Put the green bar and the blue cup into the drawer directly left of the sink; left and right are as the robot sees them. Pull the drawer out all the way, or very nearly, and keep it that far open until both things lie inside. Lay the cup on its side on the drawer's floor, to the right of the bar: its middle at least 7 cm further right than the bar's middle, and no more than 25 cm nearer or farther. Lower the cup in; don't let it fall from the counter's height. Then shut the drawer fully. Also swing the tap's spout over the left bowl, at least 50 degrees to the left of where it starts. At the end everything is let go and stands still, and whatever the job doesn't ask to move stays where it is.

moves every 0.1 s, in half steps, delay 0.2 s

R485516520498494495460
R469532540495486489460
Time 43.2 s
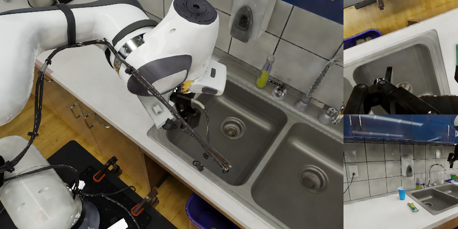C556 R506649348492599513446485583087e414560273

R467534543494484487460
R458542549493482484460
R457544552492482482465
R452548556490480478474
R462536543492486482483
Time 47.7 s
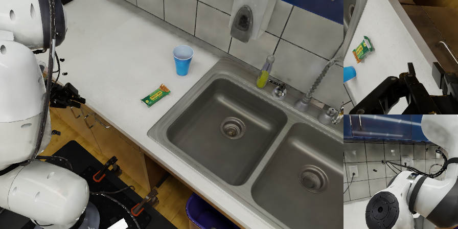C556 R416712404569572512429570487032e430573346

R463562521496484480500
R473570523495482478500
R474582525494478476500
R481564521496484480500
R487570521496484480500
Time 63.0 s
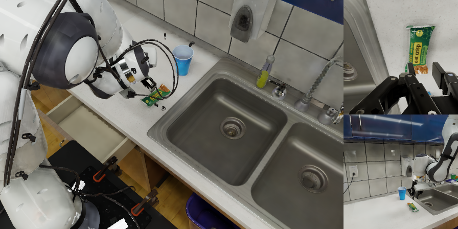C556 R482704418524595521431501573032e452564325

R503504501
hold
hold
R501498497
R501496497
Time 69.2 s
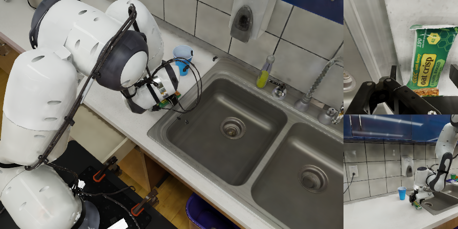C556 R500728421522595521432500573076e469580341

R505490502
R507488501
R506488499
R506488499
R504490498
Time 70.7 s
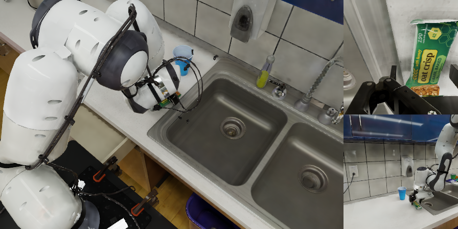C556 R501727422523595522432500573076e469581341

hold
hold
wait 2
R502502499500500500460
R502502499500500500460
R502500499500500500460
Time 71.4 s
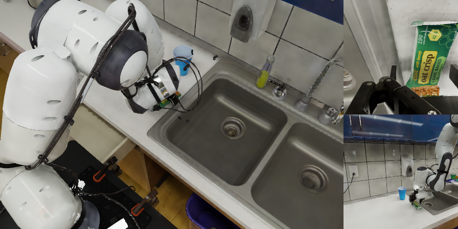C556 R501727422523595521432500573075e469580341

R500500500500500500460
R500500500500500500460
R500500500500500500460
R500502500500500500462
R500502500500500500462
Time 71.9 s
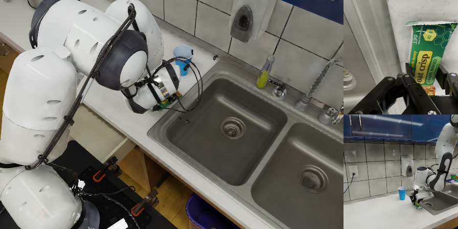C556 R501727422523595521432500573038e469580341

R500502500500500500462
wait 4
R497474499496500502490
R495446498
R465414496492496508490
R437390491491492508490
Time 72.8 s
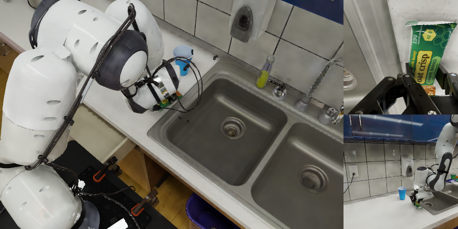C556 R501726422523595521432500574037e468579340

R414410483489492509490
R403440477490492507490
R397470475492492506490
R423488479493494505490
R426494485493496505490
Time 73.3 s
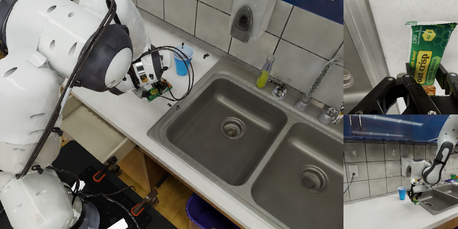C556 R489713422518597517431500572037e462571332

R422492491494496507490
R409490496494498507490
R425488498495498504490
R422486497495498504490
R420486496495500504490
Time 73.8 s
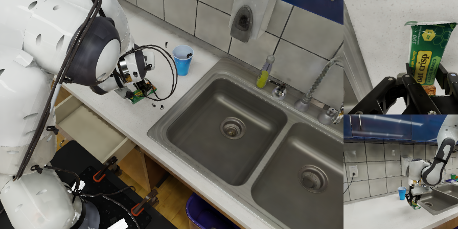C556 R473714420514598513428500570037e458569331

R409488496493500505490
R425488498495500504490
R423488499495500504490
R420488498495500504490
R409488496494500507490
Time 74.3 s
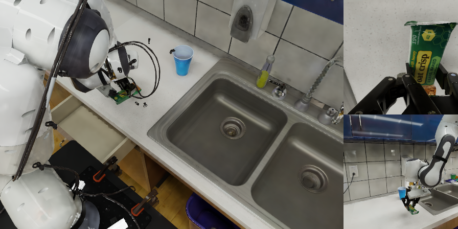C556 R458714419511599510427501568037e453567332

R425488498496500506490
R423488499495500504490
R420488498495500504490
R408488499496500506490
R424488501496500506490
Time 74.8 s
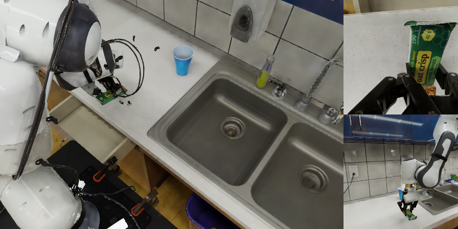C556 R444714418508599507426501567037e449567333

R421488500495500504490
R418490501495500504490
R407490502494500507490
R421490504496502506490
R418490508494502507490
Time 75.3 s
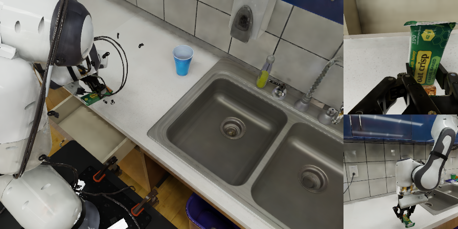C556 R429714417506600504424501565037e446567335

R414490509494500507490
R403492512495500509490
R416494513495500509490
R414502507493500510490
R417510504493500510490
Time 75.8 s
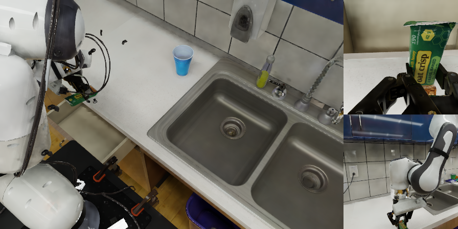C556 R414713415504600502423502564037e442567336

R418514501491500510490
R422514502494502511490
R437510506493502510490
R451512504495502509490
R460512502495502509490
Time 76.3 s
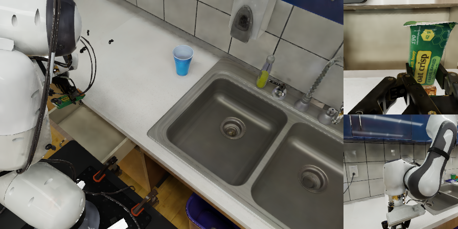C556 R402715413502600499422502563037e440568339

R466514502497502508490
R470514502497502508490
R471514504497502508490
R473514503499502507490
R474514505499502507490
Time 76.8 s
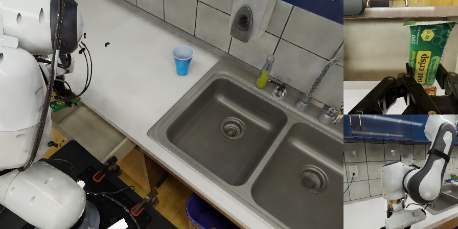C556 R397717410500600497422502563037e439570341

R476512506501502506490
R480508509501502506490
R481504513502502505490
R484502514502502505490
R485502515502500505490
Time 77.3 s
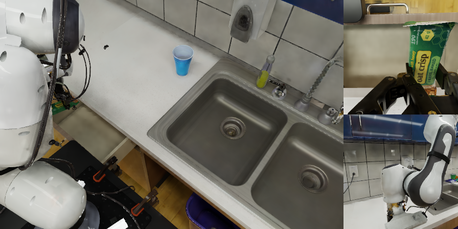C556 R396719408499600495422503563037e439571343

R485502515502500505490
R485502515502500505490
R487502515502500505490
R489500514
R493500510
R496500506
hold
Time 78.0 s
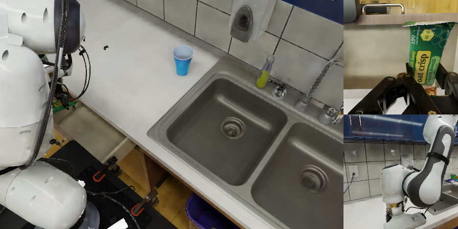C556 R394720410498600496423501563037e440571343

hold
hold
hold
hold
R503520501
R506542504
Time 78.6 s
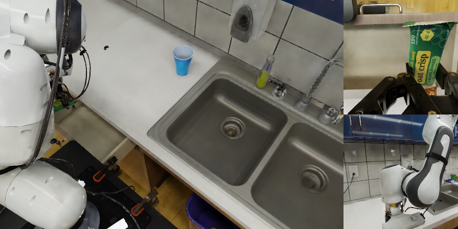C556 R394720410497600496423500563037e440572344

R504566505
R505582507
R504588509
R503588512504502498490
R504582520507504495490
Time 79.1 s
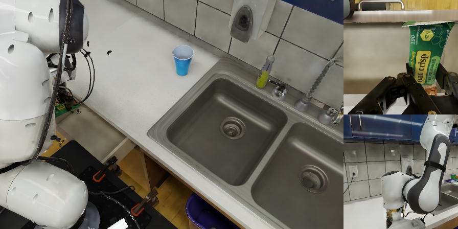C556 R395728410497600496422500562037e439576349

R509578525509504492490
R509574526513502490490
R509574526515502489490
R507576521518502486490
R503578516520504485490
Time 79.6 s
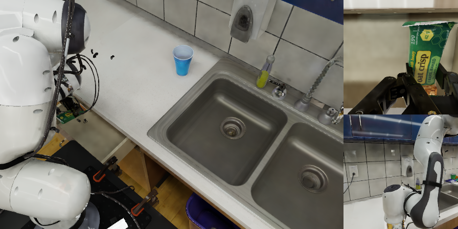C556 R398742413500600500422500562037e434585358

R499578512520502485490
R494572507518502486490
R493560505515502489490
R496552506512502493490
R498546505511502495490
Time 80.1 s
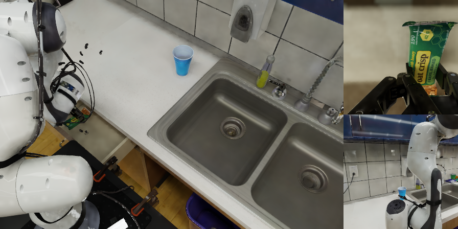C556 R399755415510599511422501562037e419593364

R502540504509502496490
R502536499507504497490
R498530496
R498528495
R499528494
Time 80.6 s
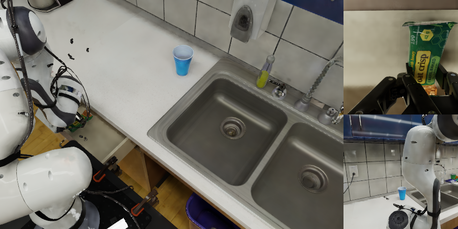C556 R399762417515597517422501563037e406600364

R501528493503502501490
R503526492
R500522491
R498518490
R498512490
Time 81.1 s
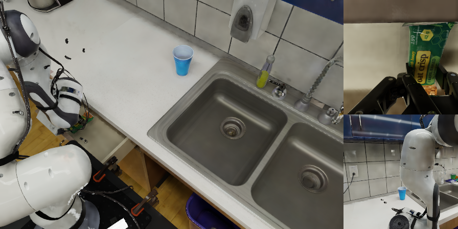C556 R399765417516597519422501563037e402603364

R500510491
R502508490
R501508488
R502508490
R501506493
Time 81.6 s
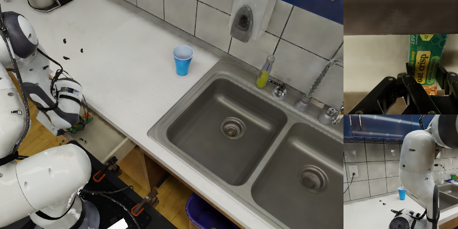C556 R399766417516597520422500563037e400604364

R501504497
hold
hold
hold
hold
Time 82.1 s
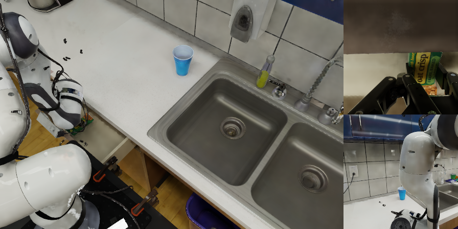C556 R399767416516597519423500563037e400605365

hold
hold
hold
R497500499500500500523
R497500499500500500523
R499500498500500500523
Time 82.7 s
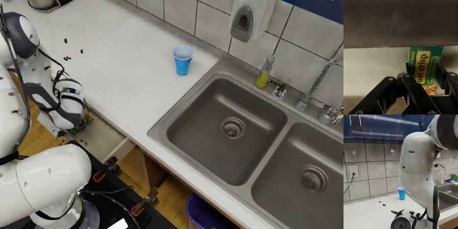C556 R399767416515597519423500563037e400605365

R500500500500500500518
R500500500500500500509
hold
hold
hold
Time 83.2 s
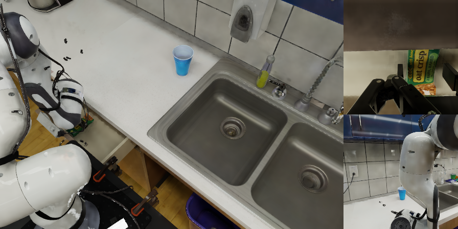C556 R399767416515597519423500563060e402604365

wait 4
R498472495495500502500
R496444491492500506500
R500398485485500511500
R509356476481500511500
R519326468480504509500
R522360462486502504500
R524362450485502500500
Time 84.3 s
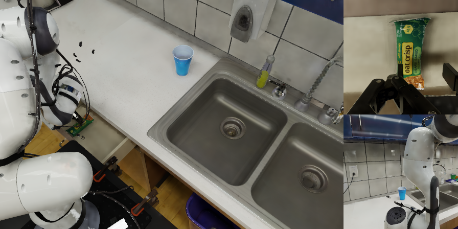C556 R395757418507599514424497565060e416596365

R525366443483508501500
R527354447482512504500
R562354462482518508500
R596362469481522511500
R612398472481522511500
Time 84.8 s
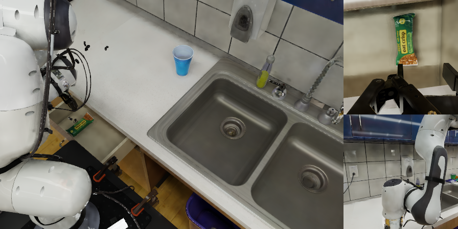C556 R397731418501600507430495571060e432578352

R611430475483520512500
R599454476483520512500
R562474473487514510500
R556476478485512511500
R556472484486514513500
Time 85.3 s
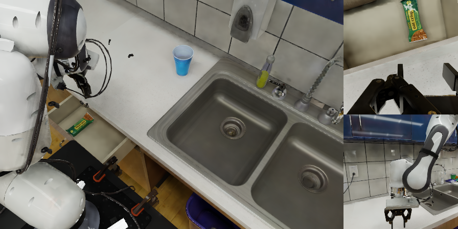C556 R417714420493600501443495582060e442568338

R568466492485516515500
R554470494488512512500
R557470495486514513500
R555468496487516515500
R561464499487518519500
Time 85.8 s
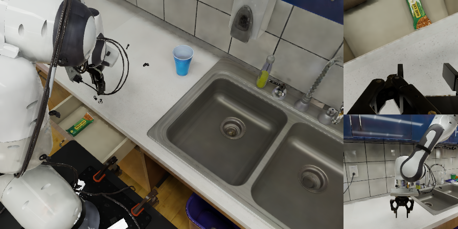C556 R430710422486599499454495588060e447567335

R547470497488512516500
R549472498488514518500
R552476499490516522500
R561476504492520526500
R544484500492514521500
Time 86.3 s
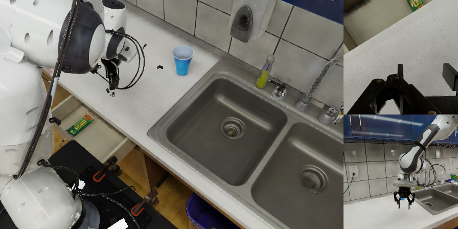C556 R444704424479598497466495594060e452567333

R545486504493516525500
R546488506495520528500
R547486508498520529500
R559488509498524531500
R563488509500526535500
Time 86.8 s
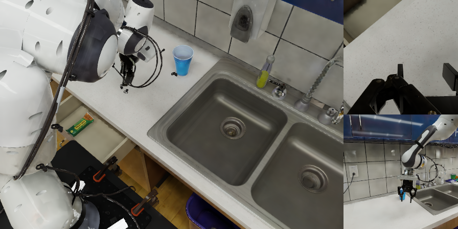C556 R458701426469595500480494598060e457569332

R550490509501522532500
R551492511504524533500
R554492513507528536500
R535494511505520531500
R542494512508522534500
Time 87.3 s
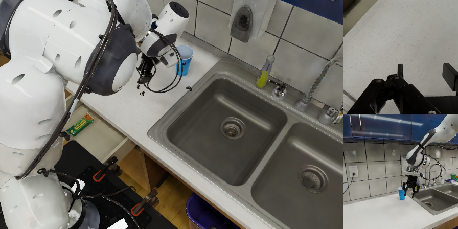C556 R474698428456590509501490599060e466572330

R548494514509526535500
R557496516512532538500
R566498515516536541500
R567498514519536542500
R566500517520536541500
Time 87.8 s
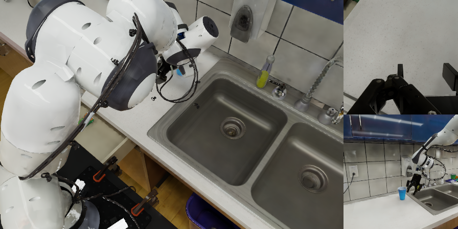C556 R488698429447581525523486596060e474576328

R565498519520536539500
R564498522520536539500
R561498525521536539500
R560500528521536539500
R558506531523536538500
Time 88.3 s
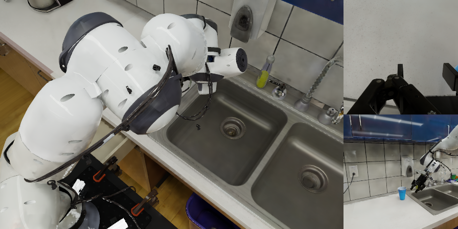C556 R505698430442566548552484584060e485583323

R557510534524536540500
R550518544524536540500
R546524550523536538500
R526516545519524529500
R516520547518522525500
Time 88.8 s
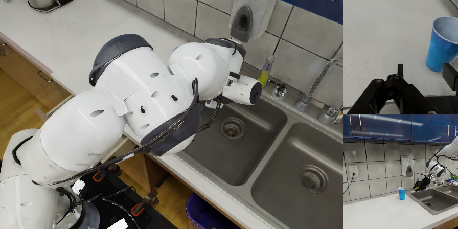C556 R519701433446548569574489566060e494592319

R510518548516520521500
R509520546515520520500
R508520542514518516500
R505516535511514510500
R503514531510512509500
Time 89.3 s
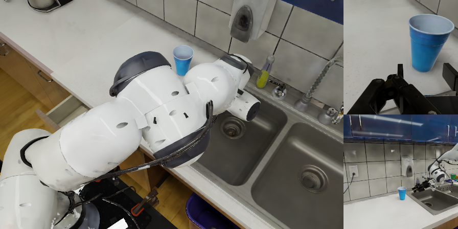C556 R525706438451536579584496554060e500601319

R502512530508512509500
R501512528508512509500
R501512528508512509500
R501514528508512509500
R498512525508510508500
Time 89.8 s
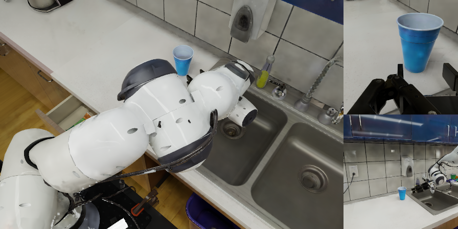C556 R527708441455531584588499548060e502606319

R496510521507506506500
R493506518506504504500
R492502517505504502500
R489500516
R489500516
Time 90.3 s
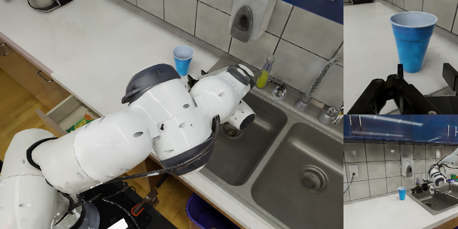C556 R528710442457528586590500544060e504609319

R490502511
R491506508
R493506503
R495504502
hold
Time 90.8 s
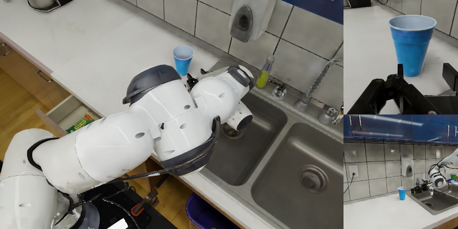C556 R527710444458525587590500543060e504610319

hold
hold
hold
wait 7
R492500512500498500528
R486504524500498500528
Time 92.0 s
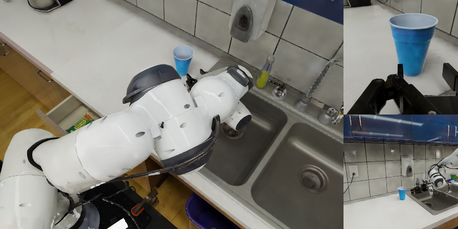C556 R527711444459526587590500543060e504610320

R478508540500500500526
R475514553500500500517
R477518556500500500508
R481520556
R488522551
